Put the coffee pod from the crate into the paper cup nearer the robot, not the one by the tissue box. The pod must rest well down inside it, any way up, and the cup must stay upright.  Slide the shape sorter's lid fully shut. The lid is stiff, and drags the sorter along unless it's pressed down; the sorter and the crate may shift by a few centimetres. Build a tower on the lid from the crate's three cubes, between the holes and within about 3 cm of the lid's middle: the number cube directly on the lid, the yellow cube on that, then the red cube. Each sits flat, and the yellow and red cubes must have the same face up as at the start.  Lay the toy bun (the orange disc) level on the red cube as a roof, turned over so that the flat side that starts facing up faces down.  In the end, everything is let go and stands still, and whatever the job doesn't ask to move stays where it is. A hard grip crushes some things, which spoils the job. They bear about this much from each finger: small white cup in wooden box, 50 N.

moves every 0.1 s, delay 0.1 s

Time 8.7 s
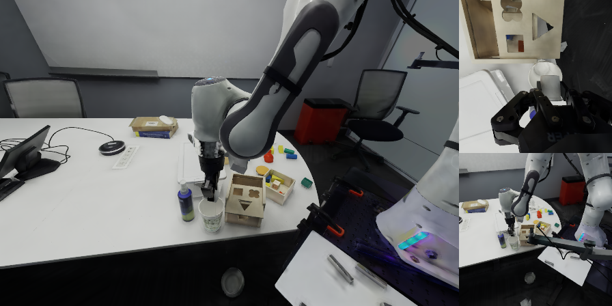C534 R491606345501600499485499401040e571457335

R495504503
R495498502
R496497502
R497498501
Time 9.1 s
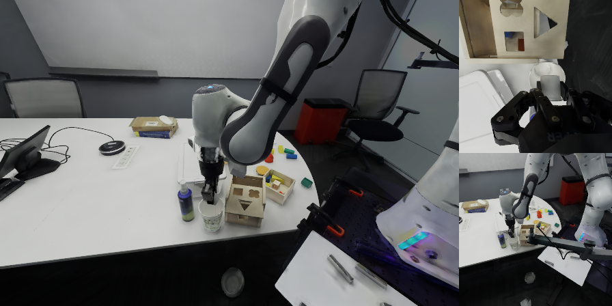C534 R490609345500600499486499401040e569459336

R498498501
hold
hold
hold
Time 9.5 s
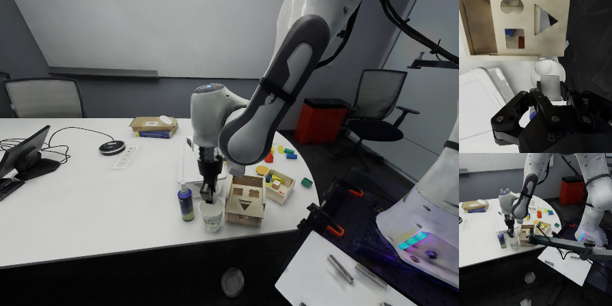C534 R489609346500600500486500401040e568459335

R502500500
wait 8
R501507499
R501514498
R501522498
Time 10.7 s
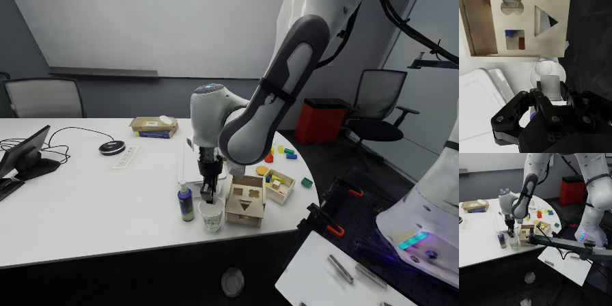C534 R490609346501600500486500401040e568460335

R500529499
R497531500
R495531501
R493530502
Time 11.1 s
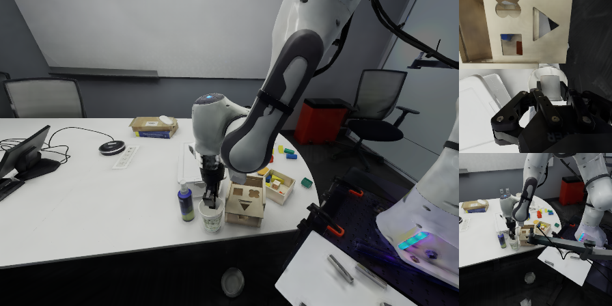C534 R492615345503600500485500401040e565462335

R492529502
R492527502
R492527502
R492520502
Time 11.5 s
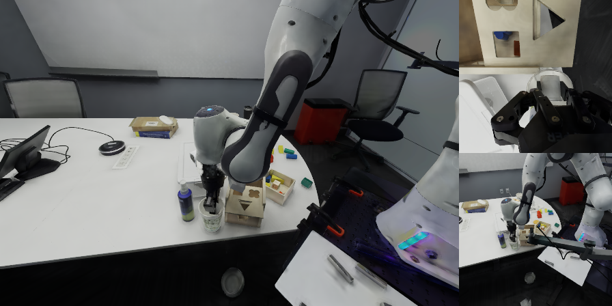C534 R492622345503600500485500401040e562467336

R492514501
R493508501500500503514
R493505501500500503506
R494504502500500503506
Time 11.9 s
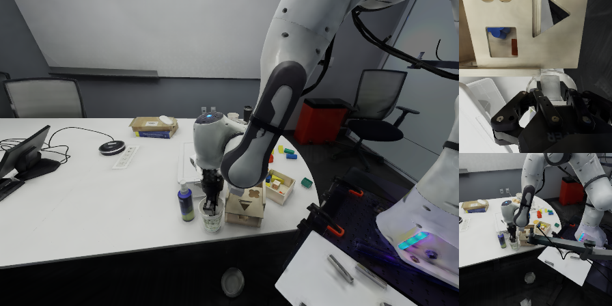C534 R491625345503600500485500401043e560470337

R495504502
R496505501
R498504501
R499503501
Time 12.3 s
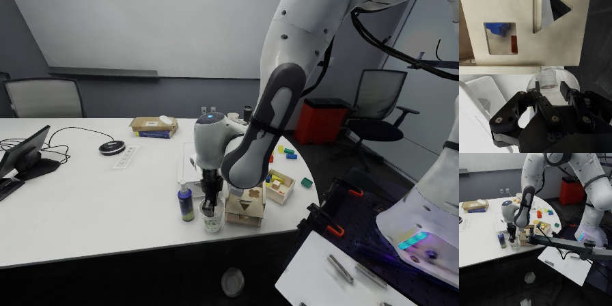C534 R490626345500600500485500401045e560470337

hold
hold
hold
hold
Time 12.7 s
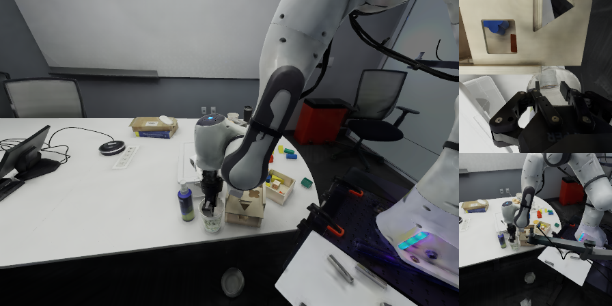C534 R490627345500600500485500401045e559471337

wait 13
R503493499500500499488
R505486498500500499488
R505471499500500499491
R507457499
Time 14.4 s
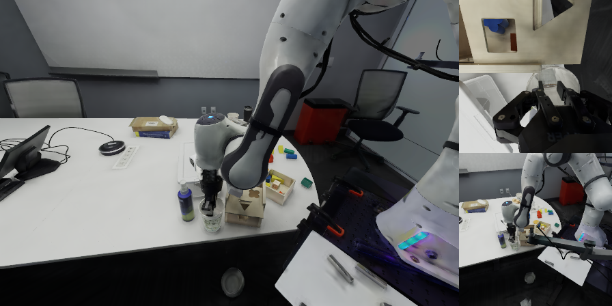C534 R489626345499600500485499401033e560470337

R512437504
R518423509
R533429527500499498540
R546441543500499498540
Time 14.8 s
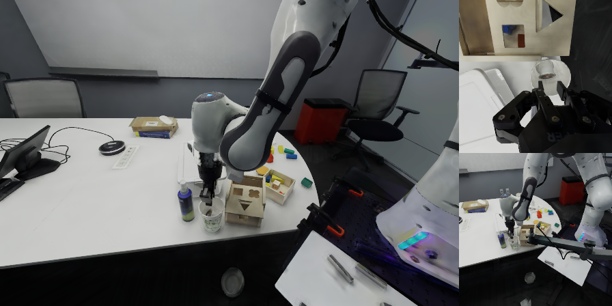C534 R489611348499600500485500401035e568461337

R560464556499499499540
R568482561498499499540
R561507551498498499533
R550523540498498500523
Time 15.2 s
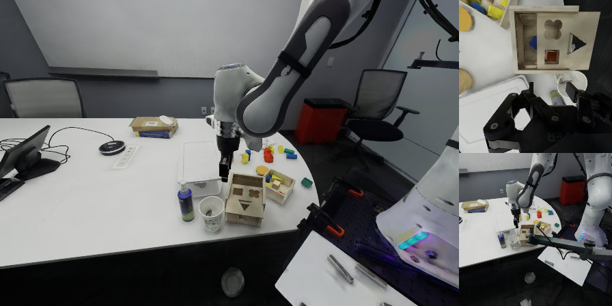C534 R504600366500600501485501401071e580452340

R529531520499498501513
R513534507
R502525499
R497516498
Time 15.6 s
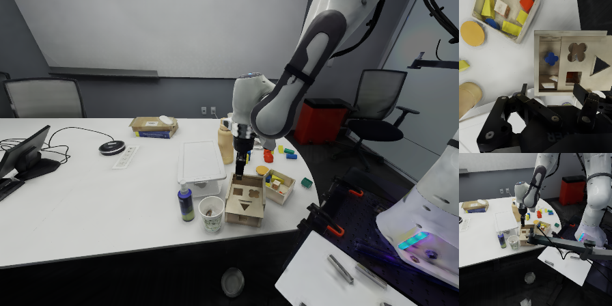C534 R515607374501600500485500401088e582453345

R496508501
R496503503
R496501504
R496501504
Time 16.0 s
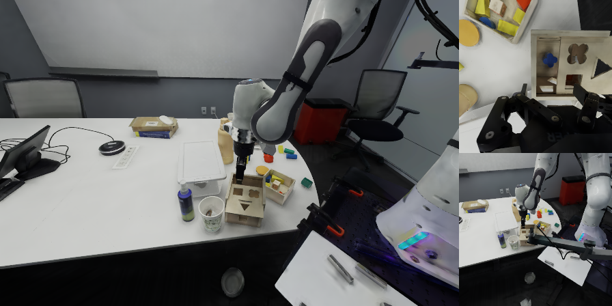C534 R515610373500600499486499401088e580455346

R497501503
R497501502
R498502501
R499502501
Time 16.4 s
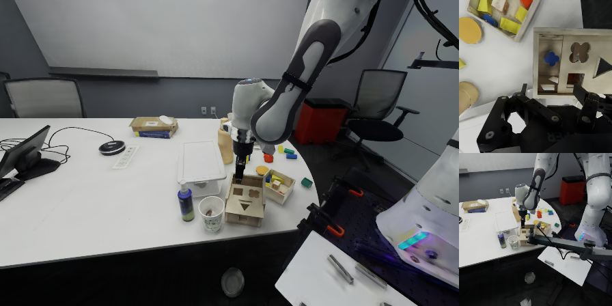C534 R514610374500600501487501401088e580455345

hold
hold
hold
hold
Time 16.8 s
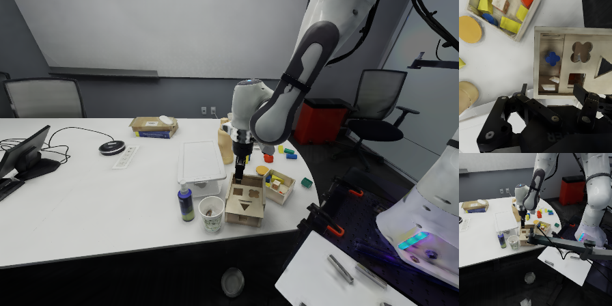C534 R514610374500600501487501401088e579455345

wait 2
R501504499
R501509499499501500500
R502514499
R502517499
R501517499
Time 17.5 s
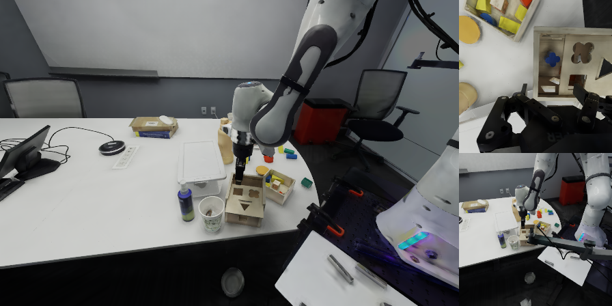C534 R514612374500600500487500401088e578456346

R500516499
R499514499
R499514499
R499509499
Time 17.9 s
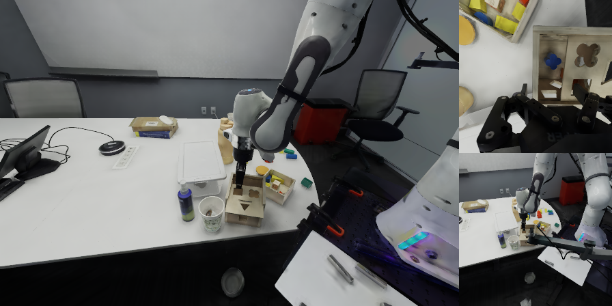C534 R515617374500600499487499401088e576459348

R499506499
R499502500
hold
hold
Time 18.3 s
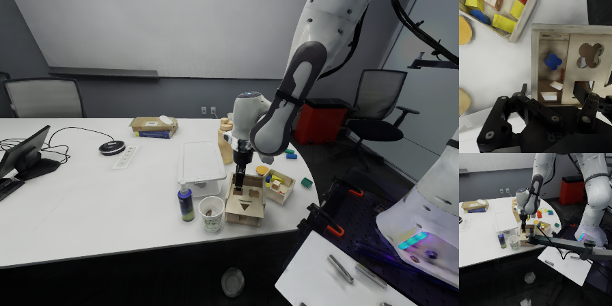C534 R515619373500600499487499401088e575460348

hold
R500500498501501500488
R500501496501501500488
R500499498500501500481
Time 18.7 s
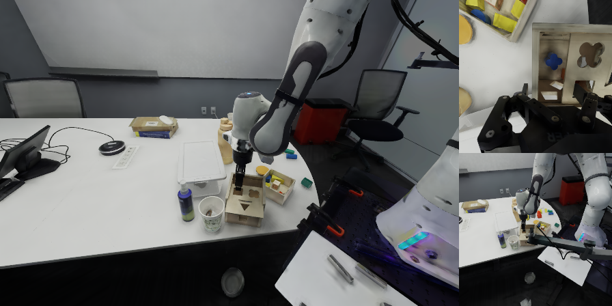C534 R514619373500600500487500401081e574460348

R502498502500501500490
R503497505500501499482
R504497504500501499491
R505496506500501499483
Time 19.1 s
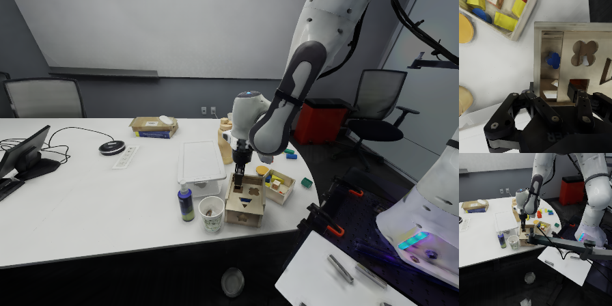C534 R514618374499600501486500401060e574460348

R505497504499500499491
R505496506499500499483
R506497505499500499491
R506497506499499499484
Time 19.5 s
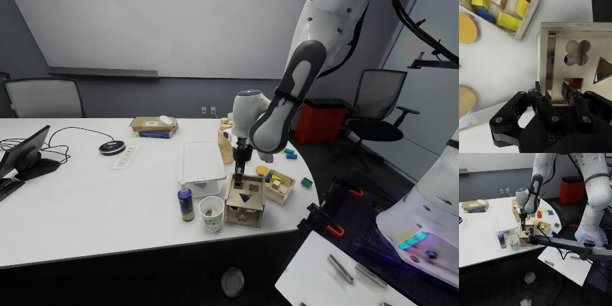C534 R514618377499600501485501401041e575460348

R506497505498499498491
R506497504498499498465
R505497501498499498472
R504497500498499498472
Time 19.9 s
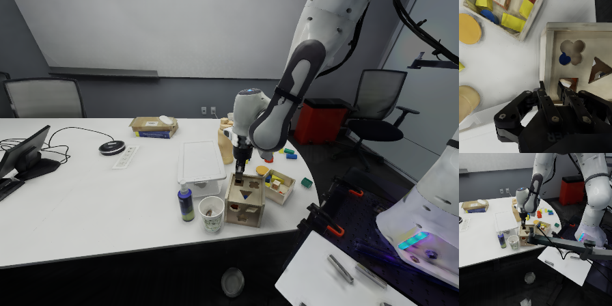C534 R514617378499600501485501401029e575460349

R504497499498499499472
R504497499
R503497499
R503497499
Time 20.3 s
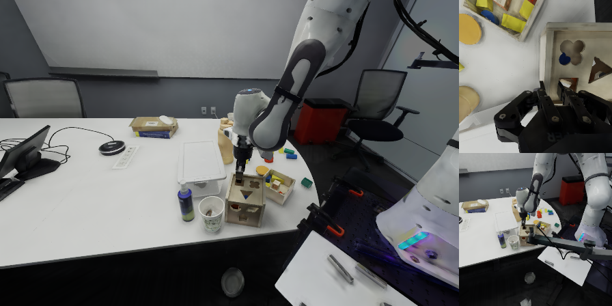C534 R515617379499600500485500401029e576460350

R502498499
R501498499
R500498499
R500498499
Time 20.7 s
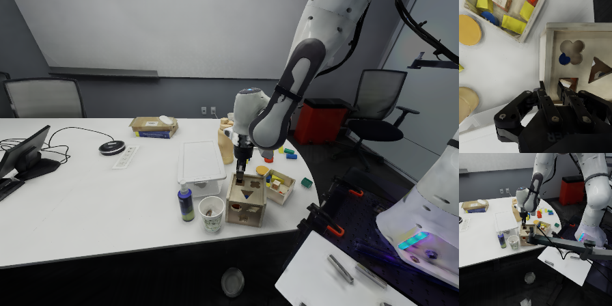C534 R515617378500600499486499401029e576460350

R500498499
R500498499
R500498499
R500498499
R500498499
R500498499
R500498500
R500498500
R500498500
R500498500
R500498500
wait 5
R500500500501500500516
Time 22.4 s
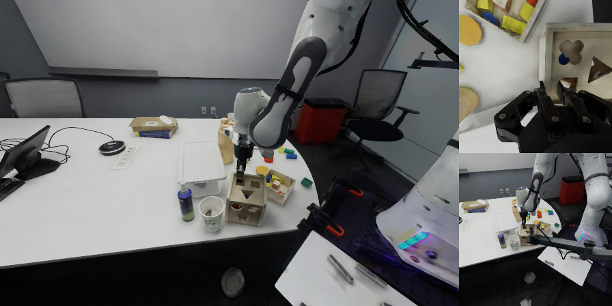C534 R515617378500600499486499401028e577460350

R500500500501500500516
R500501500501500500516
R501502500500500499508
R503505500
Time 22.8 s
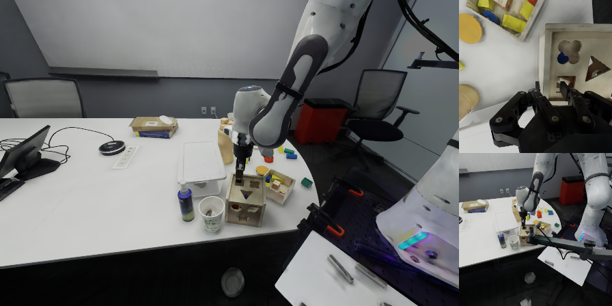C534 R515615378499600500486500401045e577459349

R504506501
R502506501
R501505501
R499505500
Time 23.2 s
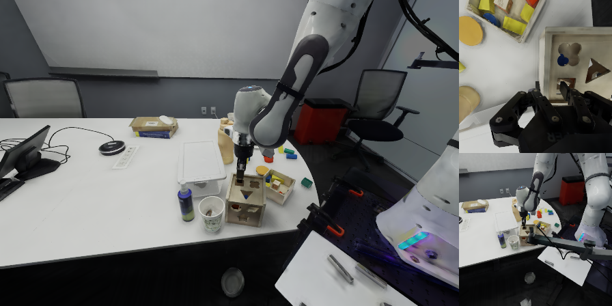C534 R516616378500600500486500401045e577459349

R498504500
R498504500
R499494500
R501485500
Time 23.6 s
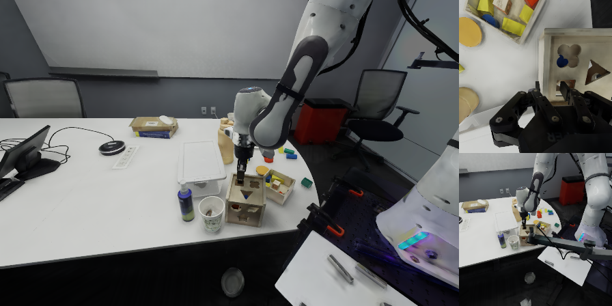C534 R516616378501600500486500401045e577459349

R505467502500498501500
R509450503500496501500
R533455513500482501500
R557466522500469501500
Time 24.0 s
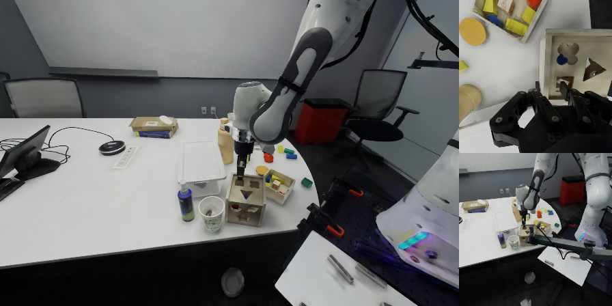C534 R516611379501600500489500401045e580456348

R578484529500459500500
R589496531499455500500
R585511528499451501500
R578521526500448503500
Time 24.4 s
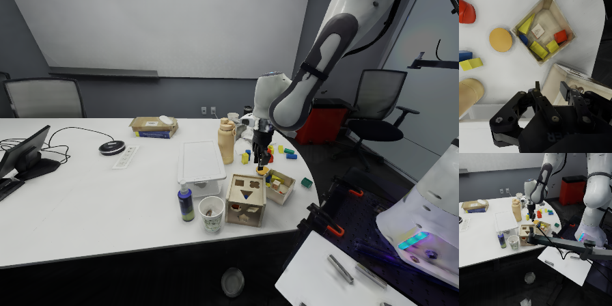C534 R538607389503600499527499404045e592451351

R561531522500451504500
R546540519500455504500
R529540512499464504500
R518537506499472504500
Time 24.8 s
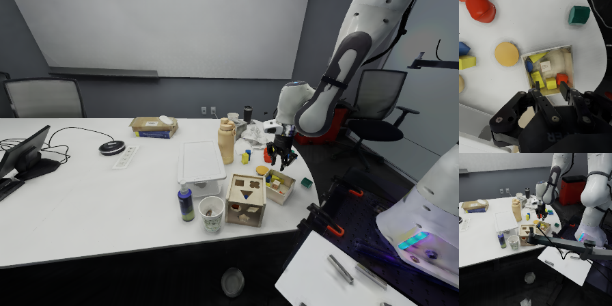C534 R559616397503600500567498426045e599453360

R505524504500482504500
R498512505501489503500
R494503505501494503500
R492499506501496503500
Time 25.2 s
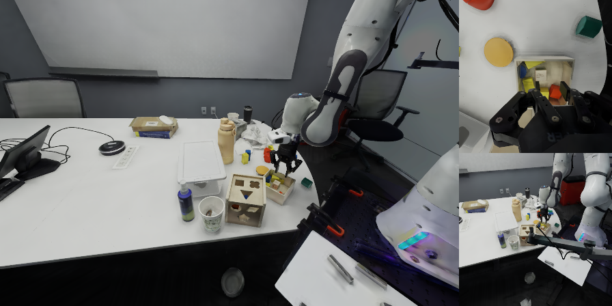C534 R564624397503600499579497438045e599459366

R493498505501496503500
R493498504501497503500
R494498503501498503500
R496499501
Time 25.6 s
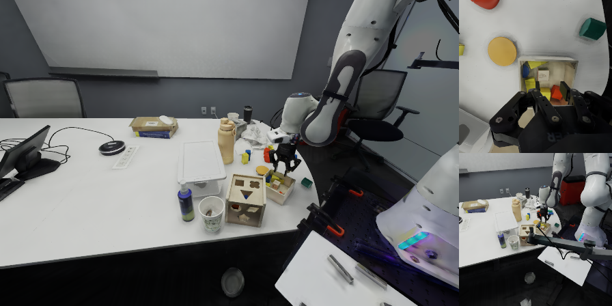C534 R563624398501600500580499441045e599459366

hold
hold
hold
hold
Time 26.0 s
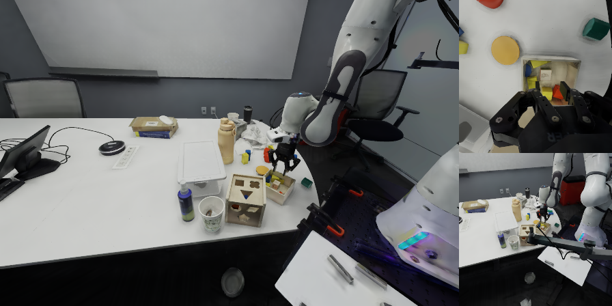C534 R562623398500600500581500441045e599459366

hold
hold
hold
hold
